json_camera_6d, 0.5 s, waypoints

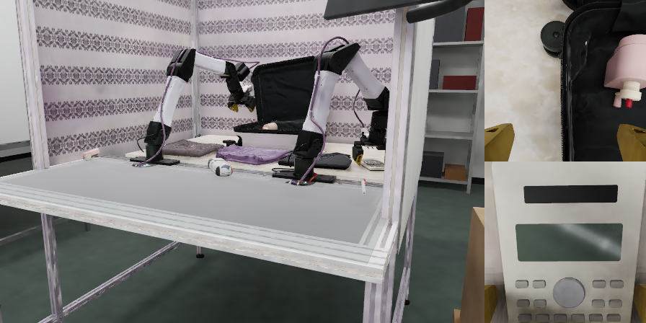R 483 4 1470, -1 90 44, 100 0 1, 93. L 9 -249 1914, 30 65 70, 89 7 -45, 70. Camera 312, 0 -98 -20
{"right": {"position": [0.483, 0.004, 1.470], "rotation": [-0.010, -0.445, 0.896, 1.000, 0.002, 0.012], "gripper": 0.093}, "left": {"position": [0.009, -0.249, 1.914], "rotation": [0.342, -0.756, 0.558, 0.891, 0.072, -0.449], "gripper": 0.070}}

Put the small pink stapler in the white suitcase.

{"right": {"position": [0.483, 0.004, 1.470], "rotation": [-0.012, -0.445, 0.895, 1.000, 0.001, 0.014], "gripper": 0.093}, "left": {"position": [-0.195, -0.269, 1.868], "rotation": [-0.029, -0.728, 0.685, 1.000, -0.021, 0.020], "gripper": 0.070}}
